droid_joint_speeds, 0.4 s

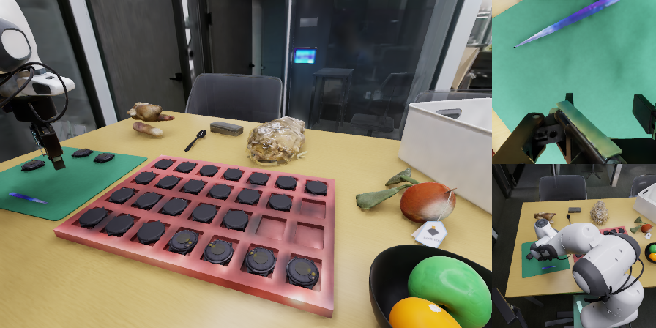R joints 11 8 26 -133 -5 142 58, 416 329 59, 1 5 -100, 30 95 5, 60. Camera 156 -345 330, 78 41 -47, 46 -89 -2

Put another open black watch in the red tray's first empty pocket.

[0.20, 0.23, -0.02, 0.29, -0.13, -0.10, 0.33, 0.29]
